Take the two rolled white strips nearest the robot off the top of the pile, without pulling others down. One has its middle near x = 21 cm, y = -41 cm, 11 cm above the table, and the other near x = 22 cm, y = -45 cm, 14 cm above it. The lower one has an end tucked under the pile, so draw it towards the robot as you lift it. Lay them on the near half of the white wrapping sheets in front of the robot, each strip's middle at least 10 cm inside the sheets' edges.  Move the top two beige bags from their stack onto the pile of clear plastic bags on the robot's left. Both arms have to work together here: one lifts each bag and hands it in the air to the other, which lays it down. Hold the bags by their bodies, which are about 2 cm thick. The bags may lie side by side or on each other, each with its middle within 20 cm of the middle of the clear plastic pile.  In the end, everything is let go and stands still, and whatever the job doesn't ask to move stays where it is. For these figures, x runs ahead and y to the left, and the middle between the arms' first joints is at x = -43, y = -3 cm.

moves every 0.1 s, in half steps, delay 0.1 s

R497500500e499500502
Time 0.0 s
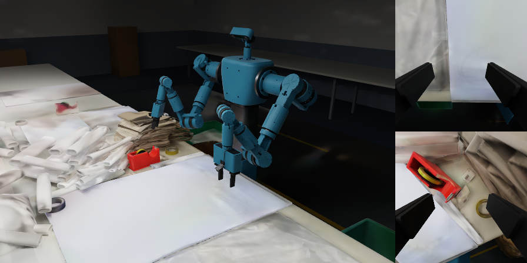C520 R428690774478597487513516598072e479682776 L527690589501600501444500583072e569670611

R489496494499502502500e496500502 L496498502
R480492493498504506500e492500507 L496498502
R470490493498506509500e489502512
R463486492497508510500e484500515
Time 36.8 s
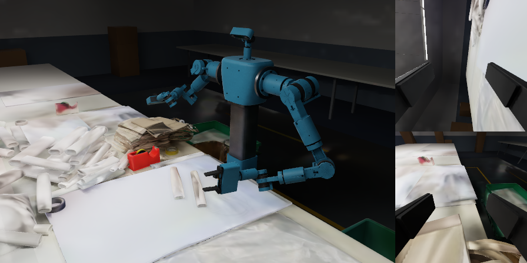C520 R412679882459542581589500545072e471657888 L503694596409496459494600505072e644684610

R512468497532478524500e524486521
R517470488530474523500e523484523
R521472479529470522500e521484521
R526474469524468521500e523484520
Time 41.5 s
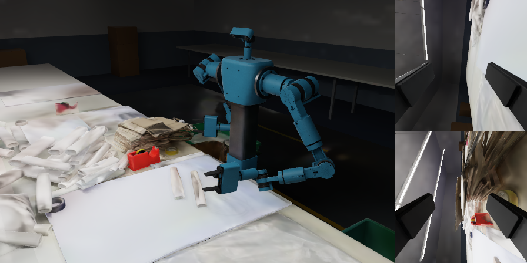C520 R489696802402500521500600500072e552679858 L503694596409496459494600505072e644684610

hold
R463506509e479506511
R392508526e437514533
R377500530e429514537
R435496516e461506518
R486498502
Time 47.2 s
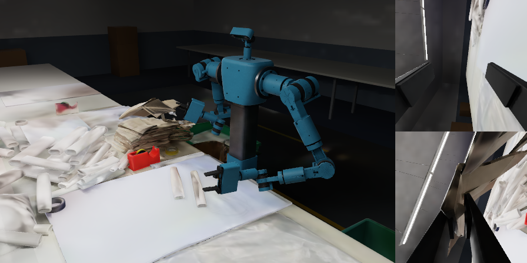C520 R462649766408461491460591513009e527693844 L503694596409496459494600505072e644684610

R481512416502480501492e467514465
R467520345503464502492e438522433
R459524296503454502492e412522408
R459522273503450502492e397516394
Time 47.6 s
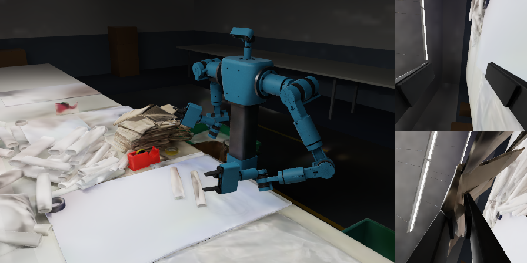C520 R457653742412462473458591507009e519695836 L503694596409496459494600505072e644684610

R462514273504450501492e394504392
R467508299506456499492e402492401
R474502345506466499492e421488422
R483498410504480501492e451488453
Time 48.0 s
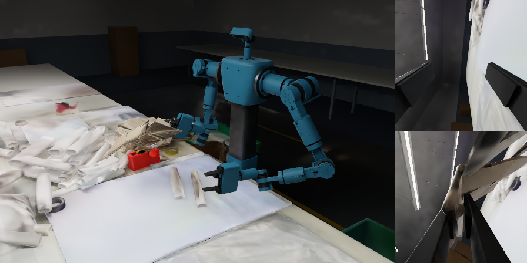C520 R450658697426464443459591496009e500696816 L503694596409496459494600505072e644684610

R493496467502492501492e480494483
R498498493
hold
hold
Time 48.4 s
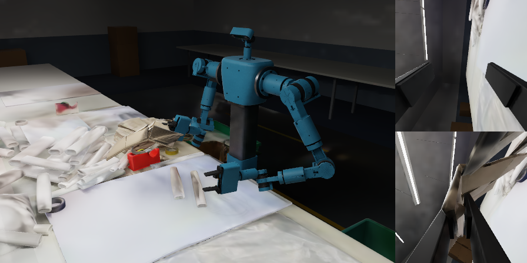C520 R449657689430465438459591495009e494695811 L503694596409496459494600505072e644684610

hold
hold
hold
hold
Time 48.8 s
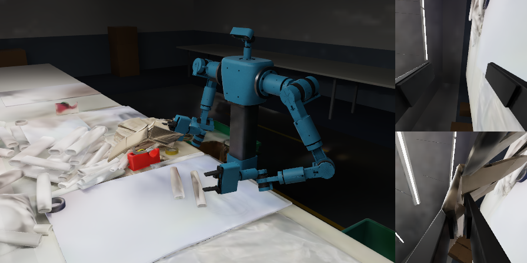C520 R449657689430465438459591495009e494695811 L503694596409496459494600505072e644684610

hold
hold
hold
hold
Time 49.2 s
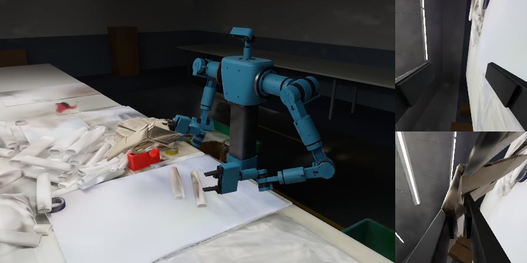C520 R449657689430465438459591495009e494695811 L503694596409496459494600505072e644684610

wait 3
L493498510499502502500e494502501
L473488535498508506500e480512510
L451476568494514511500e460524523
L431462601492518517500e441532535
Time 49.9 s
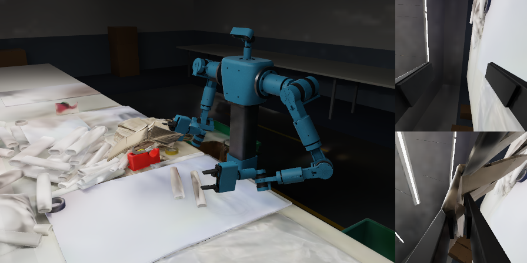C520 R449657689430465438459591495009e494695811 L499692601408493462491600504072e641685611

L419450627490522520500e423536542
L412440646487526523500e412534546
L411434661486528525500e404530550
L418430664486526522500e401522551
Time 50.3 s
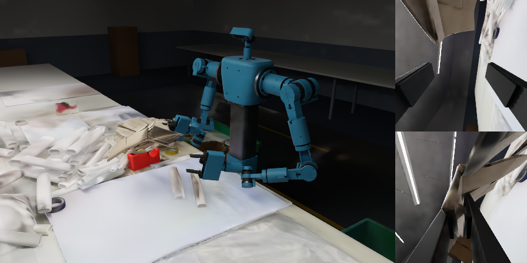C520 R449657689430465438459591495009e494695811 L484683625405479477478598499072e628691619

L432430656486526519500e408514546
L446436637487524518500e420508540
L460450605489516514500e437504533
L477470563493510510500e460500520
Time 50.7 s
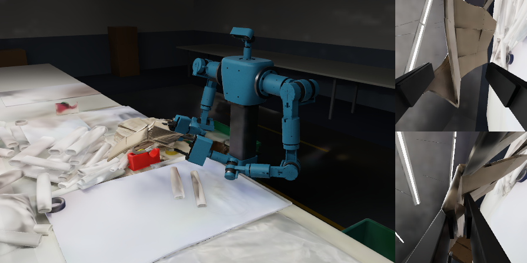C520 R449657689430465438459591495009e494695811 L470670657407464499464593495072e609695628

L492488524e485500506
L498498503
hold
hold
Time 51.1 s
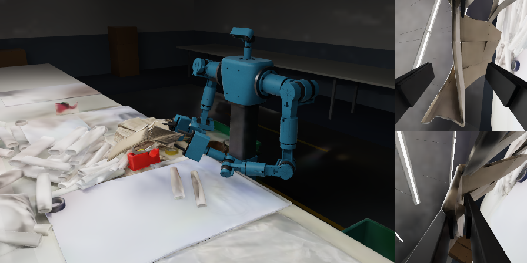C520 R449657689430465438459591495009e494695811 L467666666409460505460591494072e603695631

hold
L466482502e470498513
L404446505e409486527
L392432506e397480527
L444456505e444486515
L487490500
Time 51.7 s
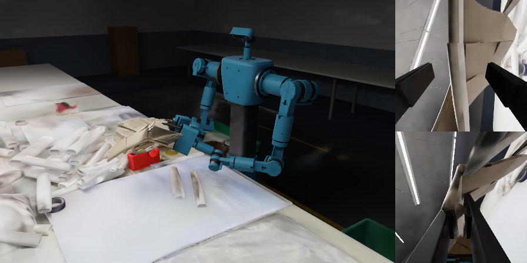C520 R449657689430465438459591495009e494695811 L451656668409459505459591494072e590693635

hold
hold
hold
hold
L500500500500498500460
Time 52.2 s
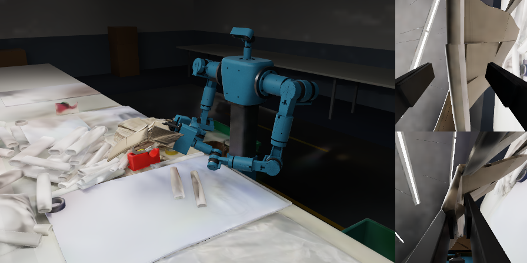C520 R449657689430465438459591495009e494695811 L450656668409460505459591493072e589692635

L499498502500500500460
L499500502500500500460
L500500500500500500460
L500500500500500500470
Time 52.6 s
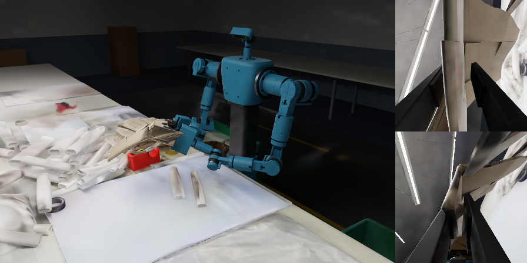C520 R449657689430465438459591494009e494695811 L450656667409460505460591493023e589692635

L500498500500500500485
L499500502500500500492
L500500500500500500492
L500498500500500500492
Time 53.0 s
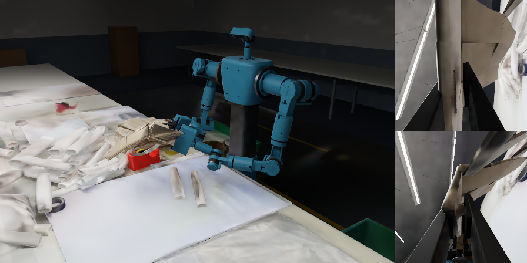C520 R449657689430465438459591494009e494695811 L450657667408460505460592494009e589692635

hold
hold
R502500501500500500540
R503500502500500500540
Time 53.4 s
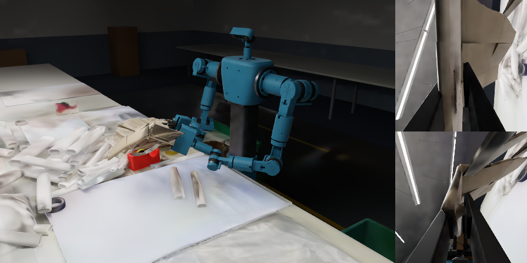C520 R449657689430465438459591494009e494695811 L450657667408460505460591493009e589692635

R502500501500500500540
R500500500500500500527
R500500500500500500511
hold
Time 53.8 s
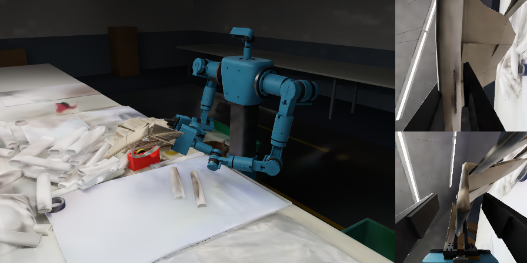C520 R449657689431465437459591494059e494695811 L450657668408461505460592493009e589692635

hold
hold
hold
R496514515500502497500e507502510
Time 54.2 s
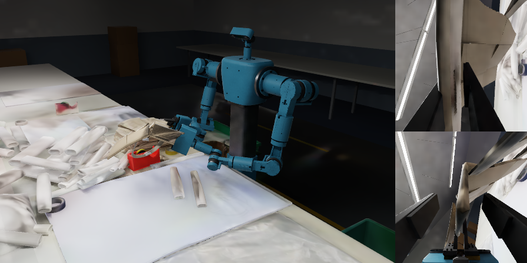C520 R449657689431465437459591494060e495695812 L450657668408461505460592493009e589692635

R493550555498510489500e521506539
R492594610499518479500e539510577
R500630663499524472500e556506615
R513646708499530469500e566496641
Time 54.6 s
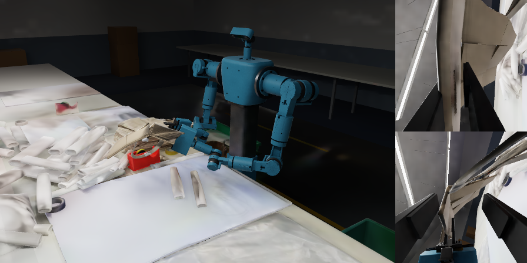C520 R448670706421472446469595496060e501696823 L450657668408461505460592493009e589692635

R534642744499534469500e573478658
R556624763499534472500e576460665
R571596770501534476500e572440663
R580562762502532481500e565426652
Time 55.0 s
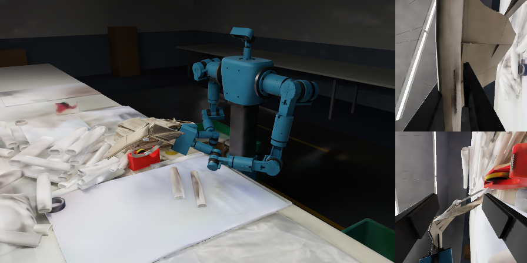C520 R455697759406489469489599498060e515690854 L450657668408461505460592493009e589692635

R581530737501528486500e553418633
R573506696503522490500e536422608
R554492644503514492500e524436578
R532492584501508496500e512458547
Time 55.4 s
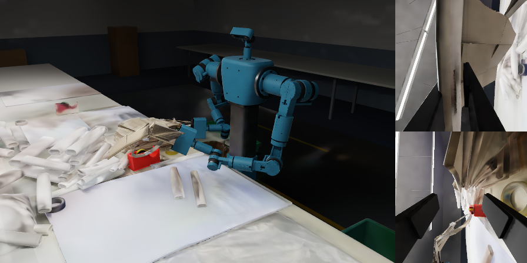C520 R470702805401498488498600500060e525676878 L450657668408461505460592493009e589692635

R513496532e505484516
R504500505
hold
hold
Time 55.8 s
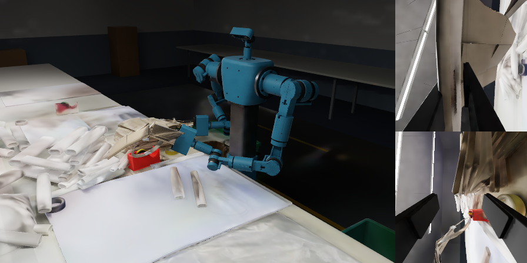C520 R473701812400500490500600500060e526672884 L450657668408461505460592493009e589692635

hold
L505508474503494500492e511502498
L524528405510482497492e538510489
L554556320516466495492e577514478
L596580244519448492492e610514471
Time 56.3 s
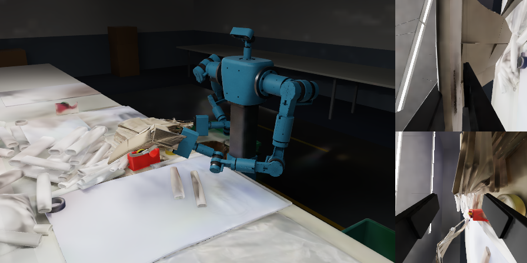C520 R473701812400500490500600500060e526672884 L454660653408461494461592494009e595693634

L648592193517434490492e636508463
L602558316509460494492e585502477
L632552309508456493492e594494476
L721554218509432492492e635482464
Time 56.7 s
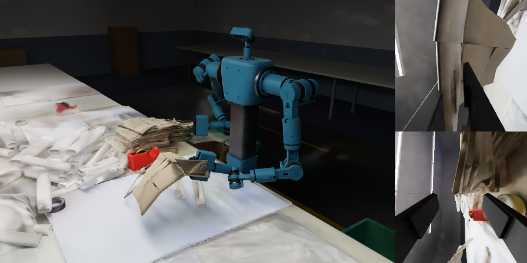C520 R473701812400500490500600500060e526672884 L478674602416468456468594491009e617695628

L656536317502454491492e594484476
L666516340500456493492e588476476
L746500285498438493492e618460467
L664494366495460494492e580470478
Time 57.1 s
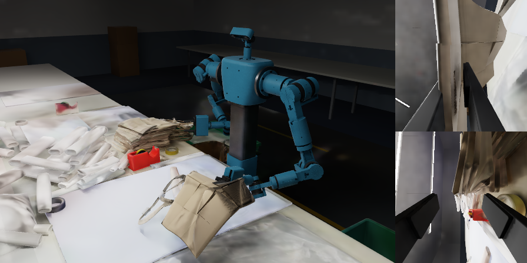C520 R473701812400500490500600500060e526672884 L520680556441473424479596483009e638691622

L647480398496466495492e566470482
L687464379495456496492e578458476
L670460398492462494492e571456476
L597474445495480496492e541472486
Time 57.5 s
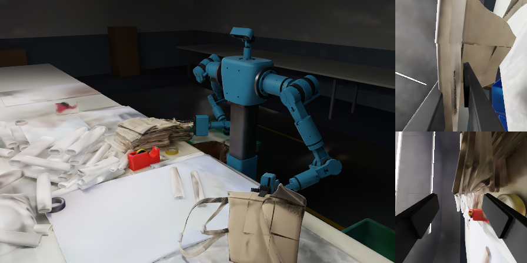C520 R473701812400500490500600500060e526672884 L557675530466472410489596474009e654683618

L536488479498492499492e516490495
L507498498
hold
hold
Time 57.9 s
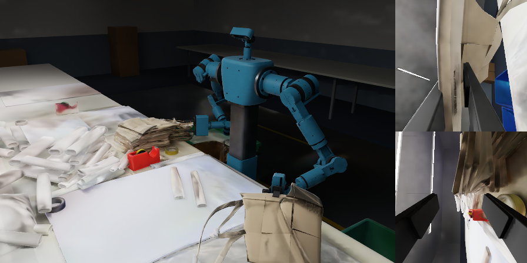C520 R473701812400500490500600500060e526672884 L566673525471471409492596472009e659680616

hold
hold
hold
hold
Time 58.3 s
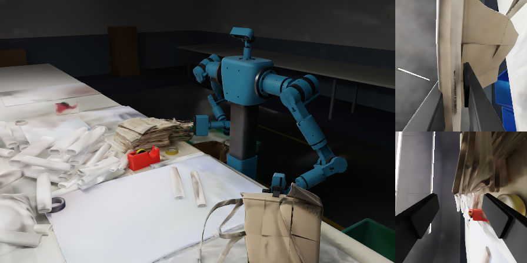C520 R473701812400500490500600500060e526672884 L566673525471471409492596472009e659680616

L500508497504500498492e501498498
L497532490512502494492e505496496
L495564484521502489492e508492493
L499592482531504486492e512488491
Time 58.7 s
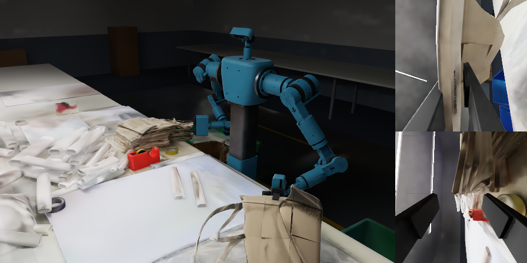C520 R473701812400500490500600500060e526672884 L566677523470477407495597478009e660680615

L498612486538506483492e516486489
L501624496542508481492e517484488
L501628506543508483492e518482486
L504624515540508483492e515482486
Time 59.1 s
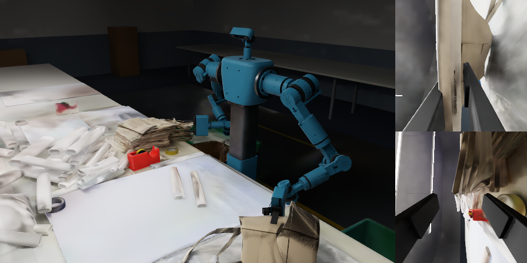C520 R473701812400500490500600500060e526672884 L566702521465509407507600507009e663677613

L505612524538510486492e514484488
L508594526533508490492e514486491
L506570525523506493492e510488493
L502540517514504495492e506492495
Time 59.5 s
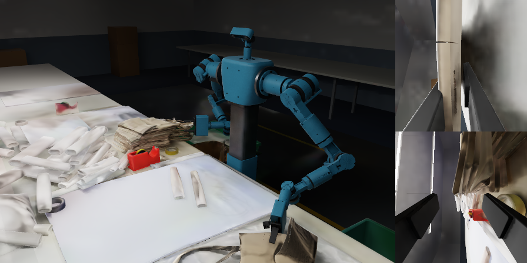C520 R473701812400500490500600500060e526672884 L567724526462536415516593532009e665674611

L501514506505502496492e504496498
hold
hold
hold
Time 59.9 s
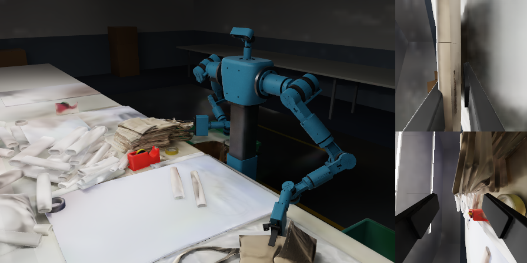C520 R473701812400500490500600500060e526672884 L567728527461540417519591536009e666673610

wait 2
R461502495e478502503
R390502489e437504507
R374496490e427502507
R434492495e462500504
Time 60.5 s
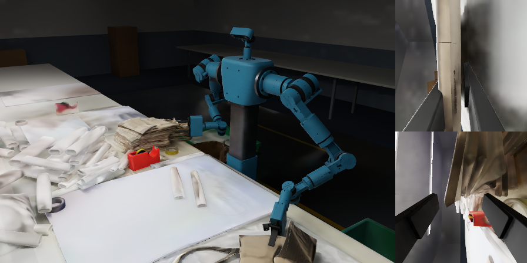C520 R460702810400500490500600499060e520672884 L567728528461540417519591536009e666673610

R486496499
hold
hold
hold
R500500500502500501460 L500500500500500500540
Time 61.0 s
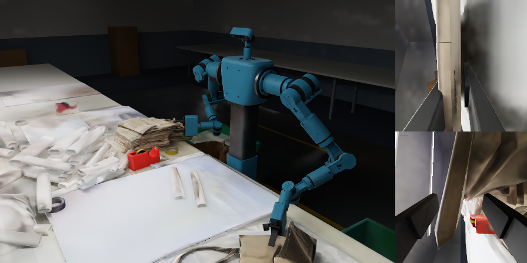C520 R455701810400499490499600499060e516672885 L567728528461540417519591536009e666673610

R500500500502500501460 L500500500500500500540
R500500500500500500460 L500500500500500500537
R500500500500500500468 L500500500502500501521
R500500500500500500483 L500500500502500501506
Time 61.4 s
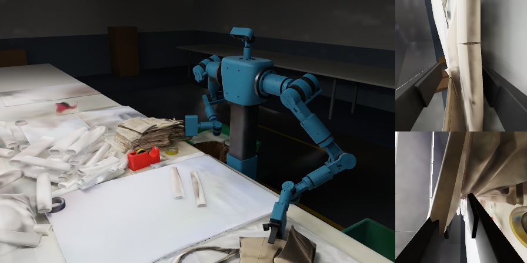C520 R455701810400499490500600499015e516672885 L567728528461541417519591536052e666673610

R500500500500500500488
R500500500500500500488
R500500500500500500488
R500488500502500501490 L504500508
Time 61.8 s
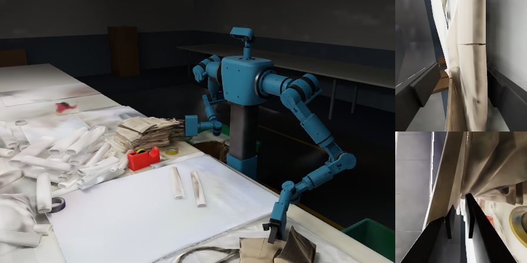C520 R455701810400500490500600499012e516672885 L567728528461541417519591536055e666673610

R500478500503500502490 L510500517
R500474500 L511502521
R500474500503500502490 L511502521
R500476500506500502490 L510500520
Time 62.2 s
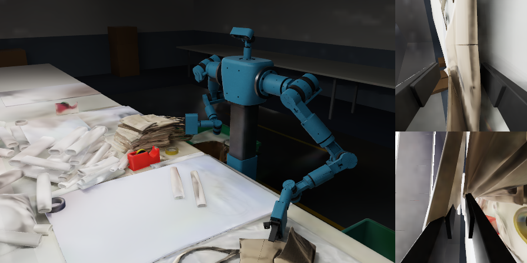C520 R455697810401499490498600501012e516671885 L568728531461541418519591536055e668673612

R500476500 L510500520
R500474500503500502490 L511502521
R500474500 L511502521
R500474500503500502490 L511500521
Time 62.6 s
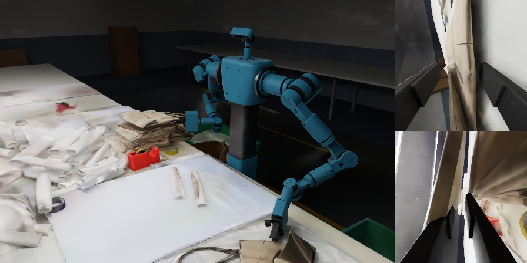C520 R455692810401497490497600505013e516670886 L570728536461541418519591536055e670673615

R500474500 L511500521
R499474502503500502490 L510502520
R499474502 L510502520
R500474500503500502490 L509496522
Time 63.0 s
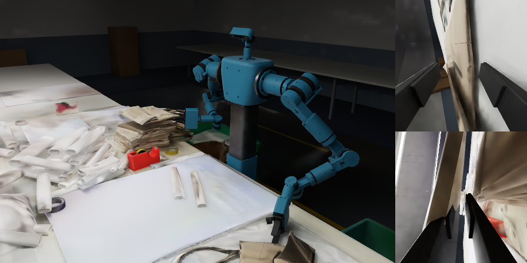C520 R455686810401496490495600507013e516669888 L573728540461541418519591536055e673673618

R500476500 L510494520
R500486500502500501490 L506496512
R500484500503500502490 L504492508
R500478500 L504484511
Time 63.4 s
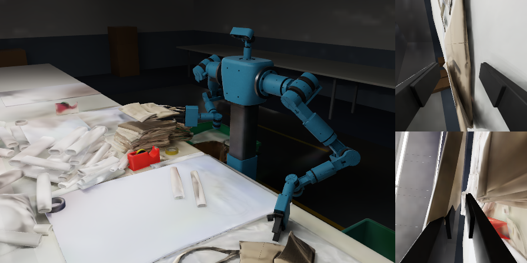C520 R455682810401495490494599509013e516668888 L574727543461541418519591537055e675672620

R500474500503500502490 L506480509
R500474500e514490508 L504480505
R500476500503500502490e516490509 L502478504
R500476503 L502478507
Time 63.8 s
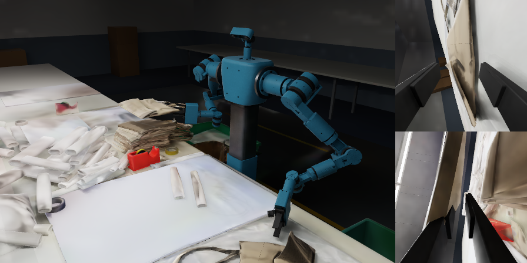C520 R455676810401493490492599512013e517667890 L575723545461541418519591536055e677671620

R500474500503500502490 L502478507
R500474500503500502490 L504478505
R500486500 L502488501
hold
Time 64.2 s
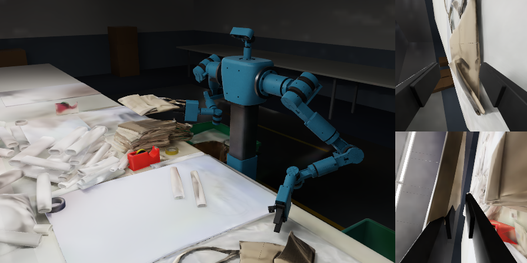C520 R455672810401492490490599514013e518667890 L575718546461541418519591536055e678669619

hold
hold
R498498496e499498502
R495496484499496502490e500504497
R494494465495490504490e498508493
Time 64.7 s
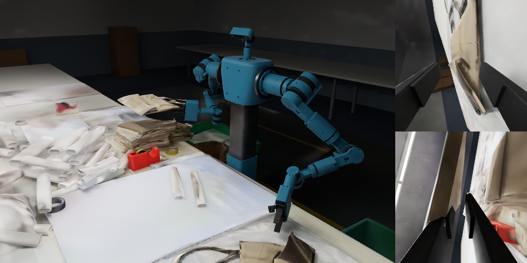C520 R455671809401491489490599514013e518667890 L575718546461541418519591537055e678669619

R490488450491486506490e498514486
R488484433488484509490e500522480
R488478420487480510490e501528473
R488474410486478512490e499530469
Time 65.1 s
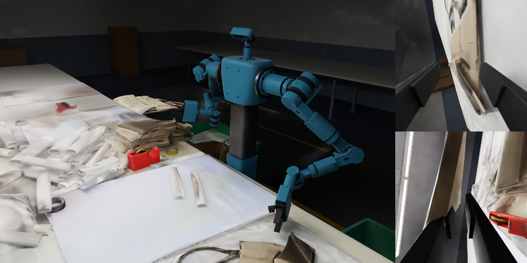C520 R453668797403486478484599505013e518670886 L575718546461541418519591537055e678669619

R489472402488476513490e498534463
R491468393488472513490e497536458
R492466388488470513490e495536454
R495466384490470513490e494538448
